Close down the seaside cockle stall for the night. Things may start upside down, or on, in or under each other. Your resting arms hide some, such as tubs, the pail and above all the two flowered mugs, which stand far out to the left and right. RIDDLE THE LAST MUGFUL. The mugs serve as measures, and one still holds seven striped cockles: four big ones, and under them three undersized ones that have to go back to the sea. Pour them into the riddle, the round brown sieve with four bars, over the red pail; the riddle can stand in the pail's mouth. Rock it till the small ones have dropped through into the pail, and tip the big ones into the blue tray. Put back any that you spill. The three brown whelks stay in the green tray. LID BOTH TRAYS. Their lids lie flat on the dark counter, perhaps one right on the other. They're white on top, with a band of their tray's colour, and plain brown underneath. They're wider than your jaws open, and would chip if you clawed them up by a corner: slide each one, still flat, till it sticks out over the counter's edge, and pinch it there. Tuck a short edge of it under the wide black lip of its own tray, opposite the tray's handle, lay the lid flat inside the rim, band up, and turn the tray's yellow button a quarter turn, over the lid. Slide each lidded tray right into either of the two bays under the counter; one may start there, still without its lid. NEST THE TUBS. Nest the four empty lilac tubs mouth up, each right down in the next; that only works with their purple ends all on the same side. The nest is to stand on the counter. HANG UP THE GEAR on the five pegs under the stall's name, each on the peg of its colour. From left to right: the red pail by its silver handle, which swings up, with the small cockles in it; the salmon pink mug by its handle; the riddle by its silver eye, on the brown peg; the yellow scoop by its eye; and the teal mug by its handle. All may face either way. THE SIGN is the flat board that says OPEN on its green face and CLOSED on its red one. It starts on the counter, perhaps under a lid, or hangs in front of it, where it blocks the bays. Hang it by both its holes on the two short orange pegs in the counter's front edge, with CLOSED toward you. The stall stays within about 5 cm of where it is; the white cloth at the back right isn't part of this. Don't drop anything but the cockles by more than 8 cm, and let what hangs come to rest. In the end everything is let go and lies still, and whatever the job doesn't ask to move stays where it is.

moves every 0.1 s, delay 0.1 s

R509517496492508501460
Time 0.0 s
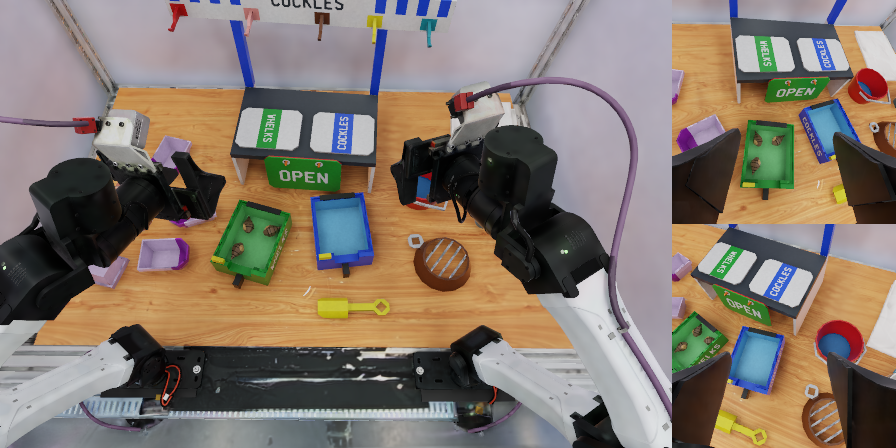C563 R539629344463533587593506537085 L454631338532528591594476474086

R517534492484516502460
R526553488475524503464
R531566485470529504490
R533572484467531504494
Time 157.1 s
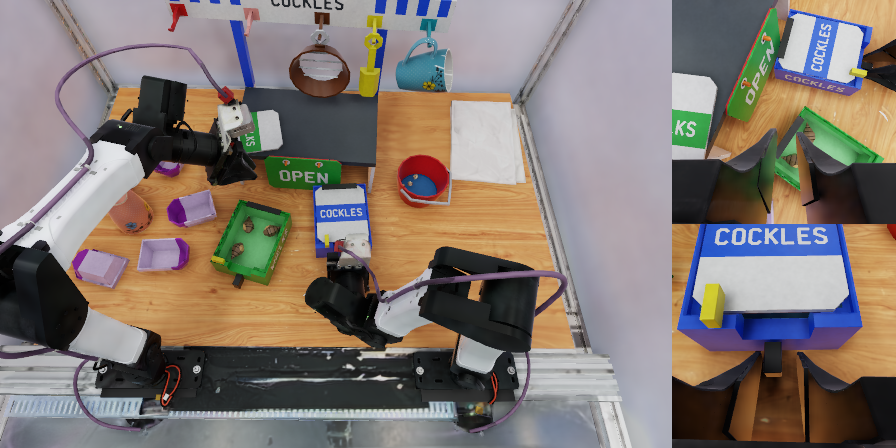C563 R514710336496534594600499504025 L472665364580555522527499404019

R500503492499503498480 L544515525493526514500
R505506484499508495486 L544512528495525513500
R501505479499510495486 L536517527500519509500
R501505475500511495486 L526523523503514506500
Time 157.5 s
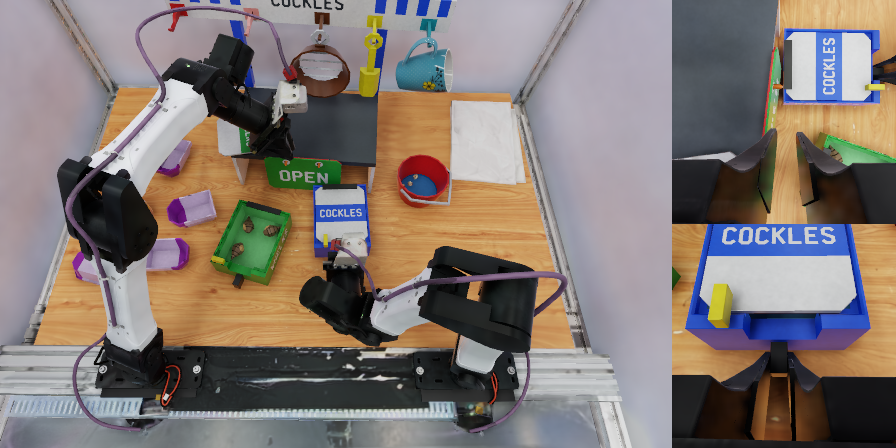C563 R512710335498535594600500502014 L490669378577564500502497400019

R494503477501509497490 L508527506500507505500
R488500481501507500490 L500522501500504503500
R494500487501505500490 L496512499
R501500491501503500490 L496506500
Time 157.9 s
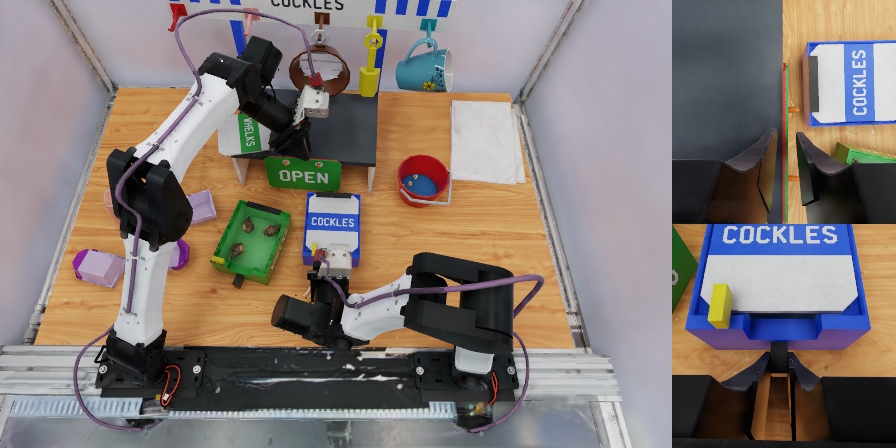C563 R505710330504536593600500496014 L495677380574566492493495400019

R507501494502503499490 L497499502503500500500
R508501495 L498497503504500500500
R507501496 L498497503503500500500
R507501497 L498494503504500500500
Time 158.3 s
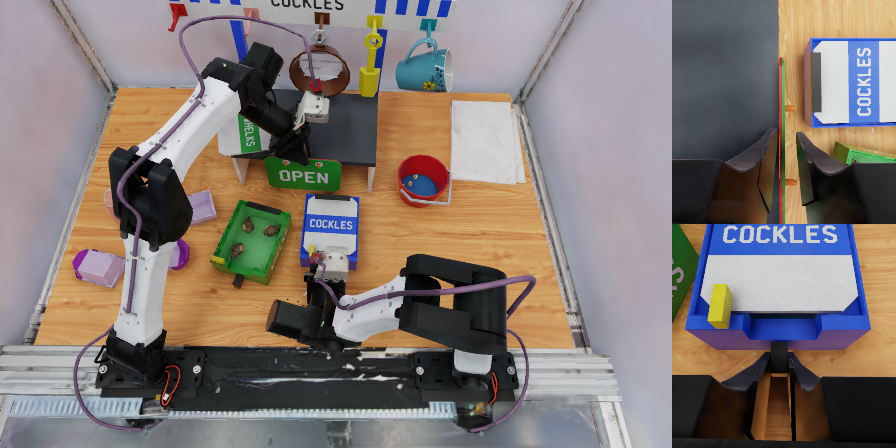C563 R505710329505536593600501494014 L495680380574567491493494400019

R507501497 L498493503504500500500
R506501498 L498493503504500500500
R505501499 L498493501
R504501500 L498493500
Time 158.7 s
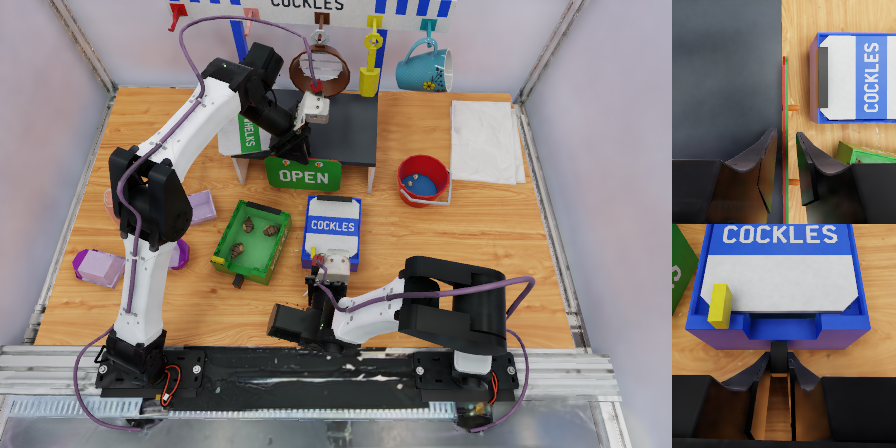C563 R506710328506535593600501493014 L495680381574567492493496400019

R503500501 L498494499
R503500501 L499496499
R502500501
R502500501
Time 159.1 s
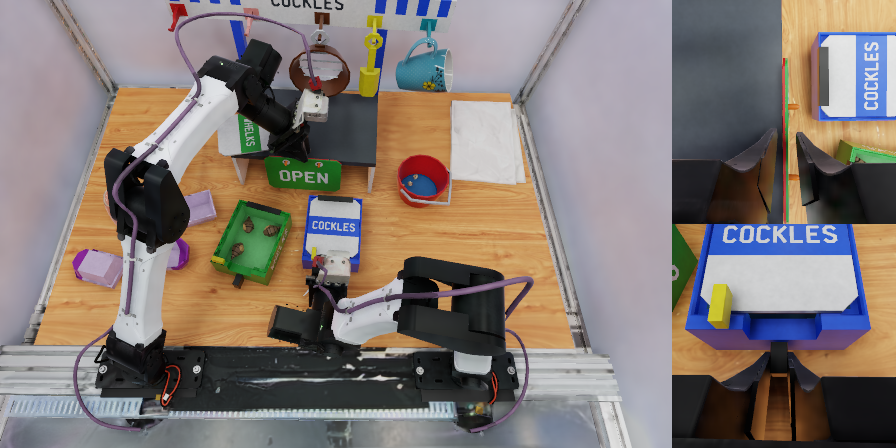C563 R506710328506535594600501493014 L495678381574567493492498400019

R502500501 L499502500
hold
hold
hold
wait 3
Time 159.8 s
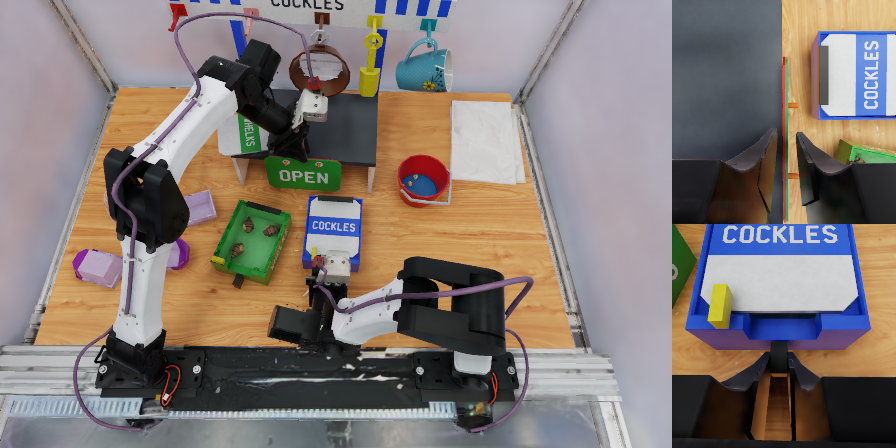C563 R506710328506535594600500493014 L494678381574567493493498400019

L501504500499500500495
L501507501500500500495
L501510500
L501512500
L501507500
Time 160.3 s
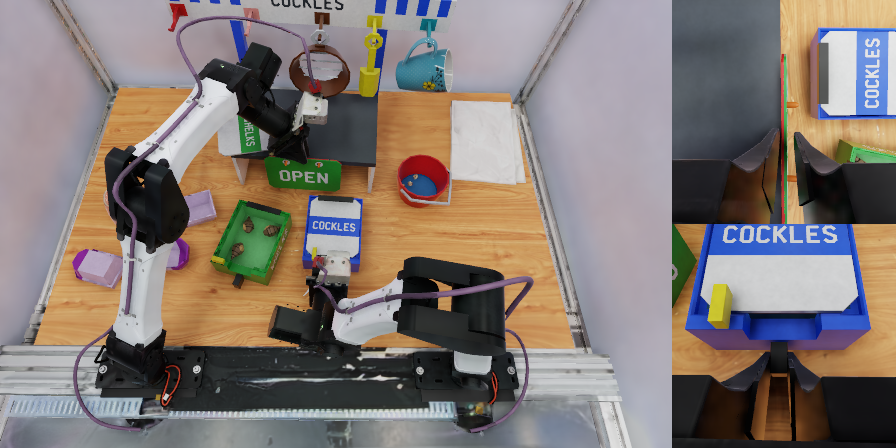C563 R506710328506534594600500493014 L494680380574567493493497400015

L501504501
L501504501
L501504501
L501504501
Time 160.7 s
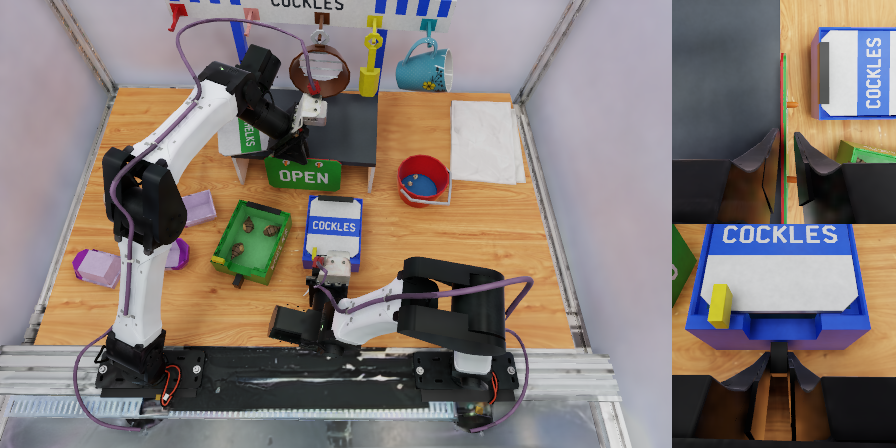C563 R506710328506534594600500493014 L494680380574567493493498400015

L501504501
L501504501
L501504500
L501504500
L501504500
L500504500
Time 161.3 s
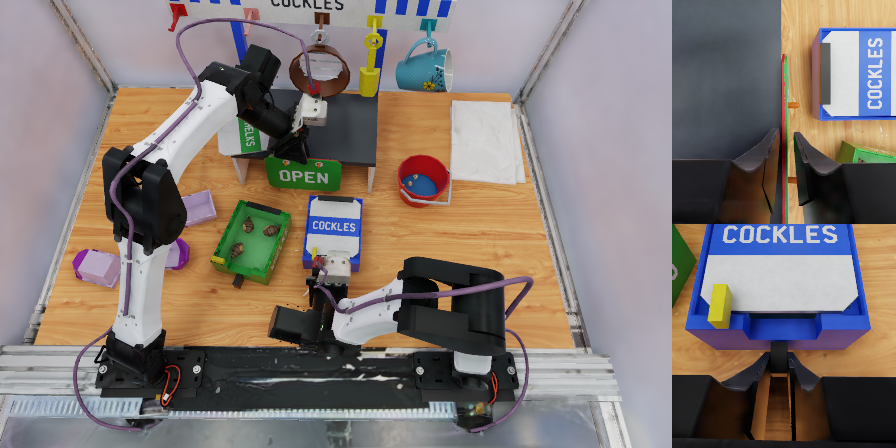C563 R506710328506534594600500493014 L494680381574567494493499400015

L500504500
L500504500
L500504500
L500504500
L500503499498500500494
L500502498499500500494
L500502496
L499501494
L499501493
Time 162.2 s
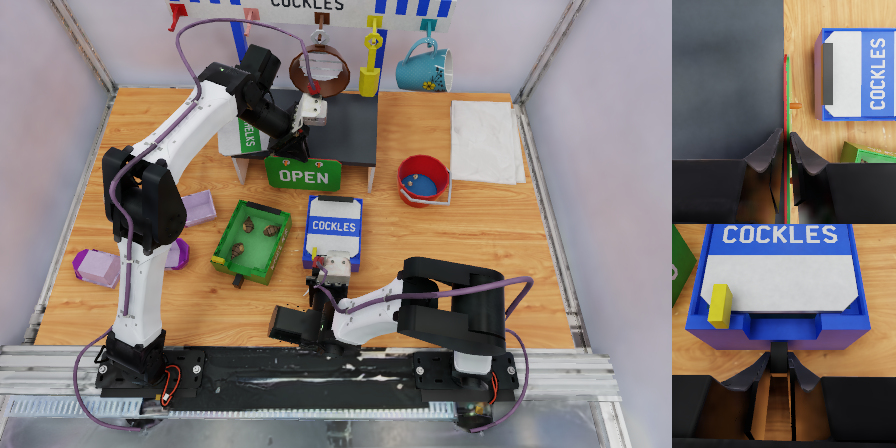C563 R506710328506534594600500493014 L494680381574567495493500400008

L499501491497500501500
L499502491497500501500
L499503490496500501500
L498503490496500502500
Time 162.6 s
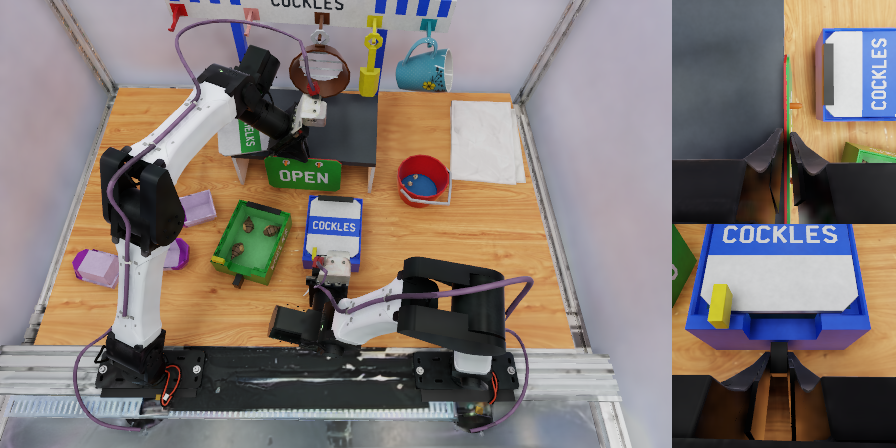C563 R506710328506534594600500493014 L494680381575566496493501400008

L498503490496500502500
L498503491495500502500
L497503491495500502500
L497503491495500502500
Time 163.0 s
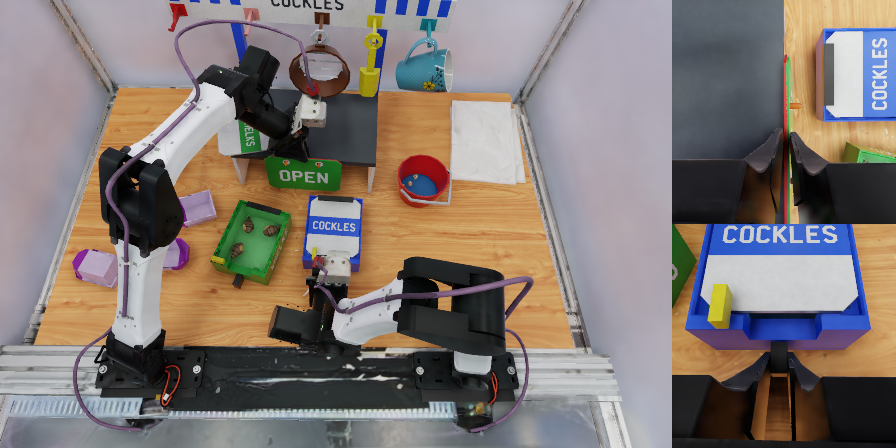C563 R506710328506534594600500493014 L494680381575566496493502400008

L498502491495500502500
L498502492496500502500
L498502493496500502500
L497502493496500502500
L497502493496500501500
L498502494497499501500
L498502495497499501500
L498502495497499501500
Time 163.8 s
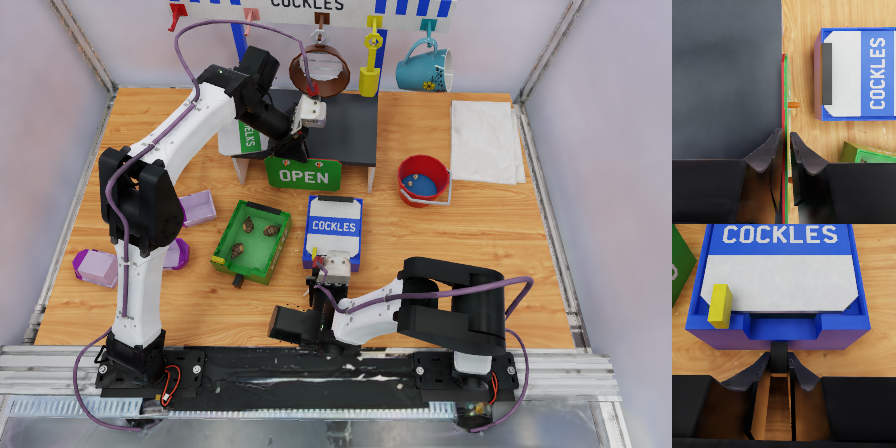C563 R506710328506534594600500493014 L494680381575566495493501400008

L498501497497499501492
L498500499497499501492
L498500499498499501495
hold
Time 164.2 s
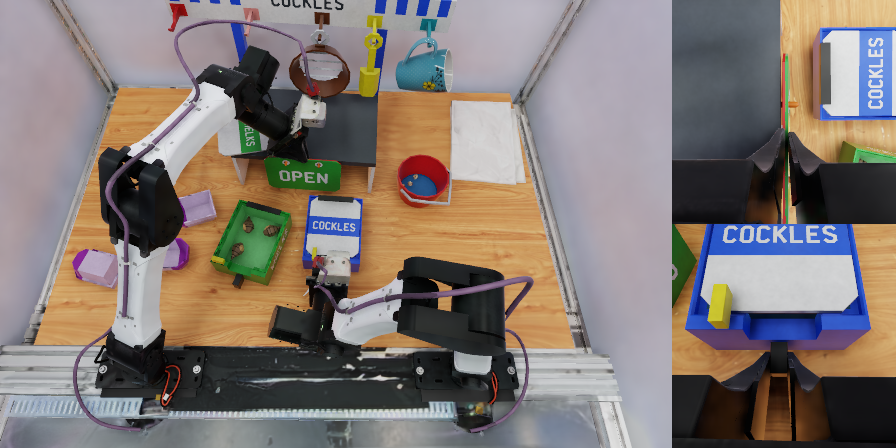C563 R506710328506534594600500493014 L494680380575566495493500400005

L500499502
L500498502
L500498501
L500498501
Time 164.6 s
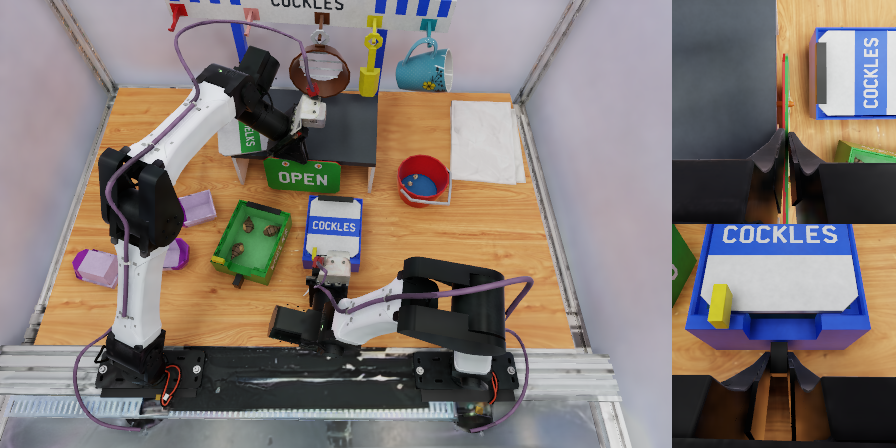C563 R506710328506534594600500493014 L494680379574567494493499400005

L500498502
L500498502
L500498503
L500498502
L500498503
L500498503
L500498502
L500498502
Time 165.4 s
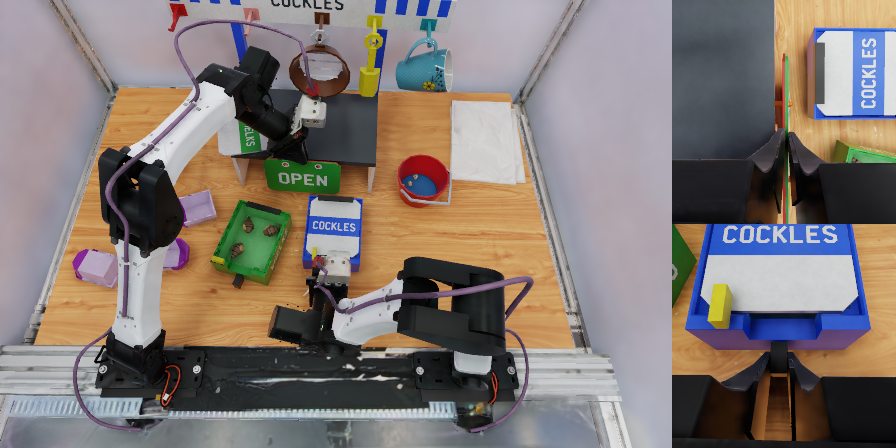C563 R506710328506534594600500493014 L494680379574567493493498400005

L500498502
L500498502
L500498502
L500498502
L500498502
L501498502
L501498502
L501499502
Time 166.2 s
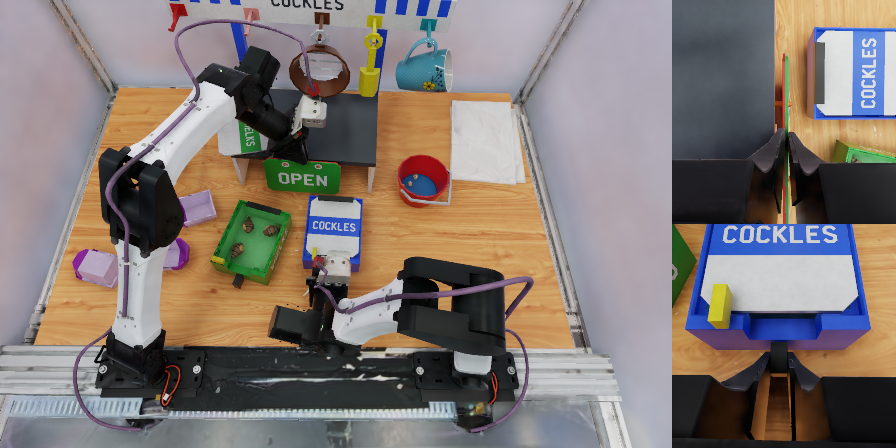C563 R506710328506534594600500493014 L494680379574567494493498400005

L501499502
L501499501
L502499501
L502499501
L502499501
L501499502
L501499502
L501499501
L501499501
L501499501500501499514
L501499501500501499505
L501500501
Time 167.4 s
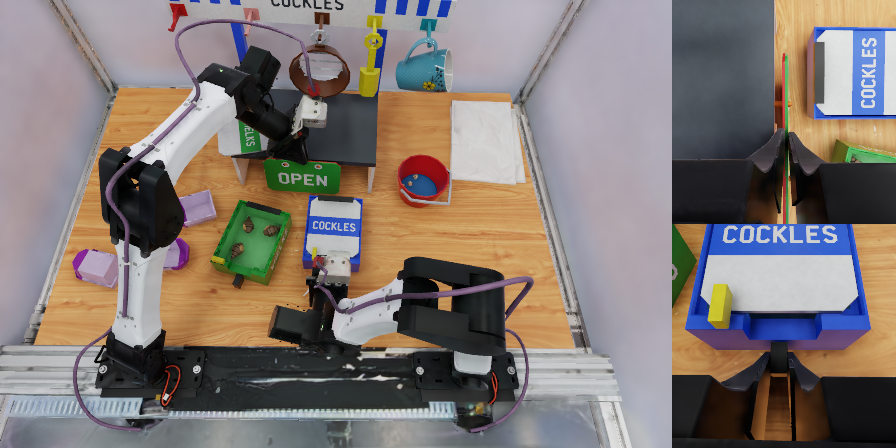C563 R506710328506534594600500493014 L494680378573568493493497400009

L503502503
L503505503
L503507502
L503508502
L502510502
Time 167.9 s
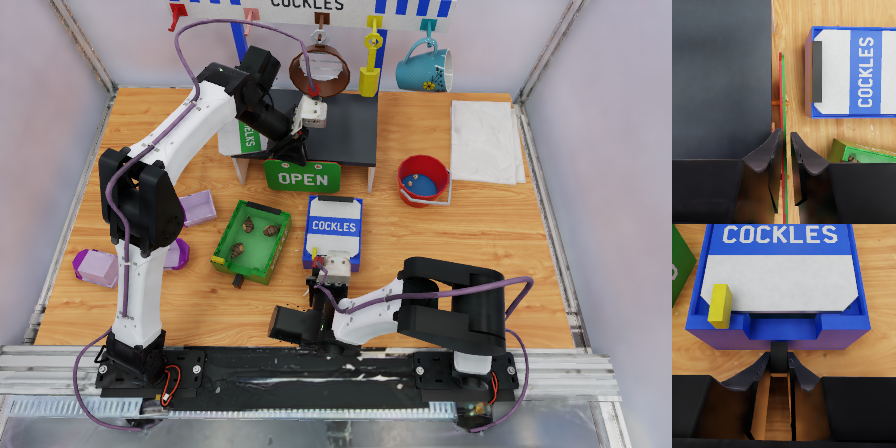C563 R506710328506534594600500493014 L494680378573568493493497400009

L502510501
L502509502
L502507502
L503503502
